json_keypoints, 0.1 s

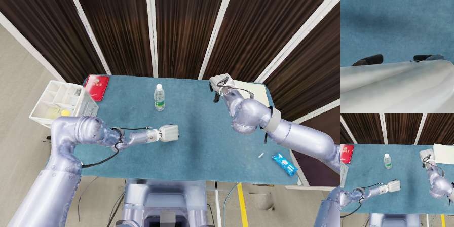R 533 -180 278, -1 3 -100, 99 14 -1, 55, tips -3 88 122, -14 133 142, -18 79 85, -37 77 79, -49 76 65. L 394 15 53, 0 0 -100, 25 -97 0, 40, tips 13 89 118, 32 124 142, 28 79 84, 40 80 69, 58 77 63. Camera 150 15 794, 46 0 -89, 8 -100 4
{"right": {"points": [534.1, -183.5, 397.5, 495.7, -185.2, 277.9, 569.7, -174.8, 277.3], "thumb": [-2.9, 88.0, 122.4], "index": [-14.2, 132.6, 142.4], "middle": [-18.4, 79.1, 85.3], "ring": [-36.9, 77.0, 79.0], "little": [-48.6, 75.8, 65.0]}, "left": {"points": [393.9, 14.7, 172.6, 401.4, -14.0, 52.5, 386.3, 43.5, 52.6], "thumb": [12.5, 89.0, 118.4], "index": [31.5, 123.7, 141.9], "middle": [27.6, 79.1, 83.6], "ring": [39.8, 79.6, 68.8], "little": [58.1, 77.1, 63.3]}}

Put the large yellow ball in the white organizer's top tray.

{"right": {"points": [534.2, -183.7, 397.6, 493.3, -185.7, 277.9, 572.3, -174.6, 277.3], "thumb": [-2.9, 88.1, 122.3], "middle": [-18.4, 79.1, 85.2]}, "left": {"points": [395.2, 13.8, 173.8, 398.4, 4.3, 53.8, 393.3, 23.6, 53.8]}}
